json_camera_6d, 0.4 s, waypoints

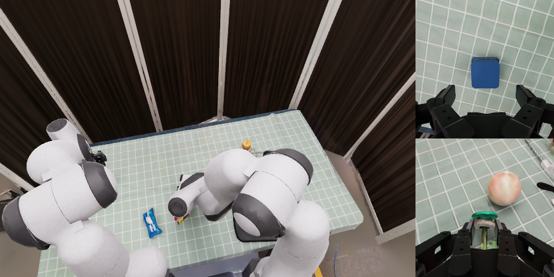R -60 232 1175, 12 1 99, 97 19 -12, 28. L -514 140 1146, 2 57 82, -89 38 -24, 85. Camera 1160, -1 -57 -82
{"right": {"position": [-0.060, 0.232, 1.175], "rotation": [0.188, -0.982, -0.018, 0.974, 0.189, -0.124], "gripper": 0.028}, "left": {"position": [-0.514, 0.140, 1.146], "rotation": [0.451, 0.730, -0.513, -0.892, 0.380, -0.244], "gripper": 0.085}}

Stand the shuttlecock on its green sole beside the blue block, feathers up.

{"right": {"position": [-0.052, 0.232, 1.162], "rotation": [0.179, -0.984, -0.016, 0.974, 0.179, -0.137], "gripper": 0.000}, "left": {"position": [-0.514, 0.140, 1.146], "rotation": [0.451, 0.730, -0.513, -0.892, 0.380, -0.243], "gripper": 0.085}}
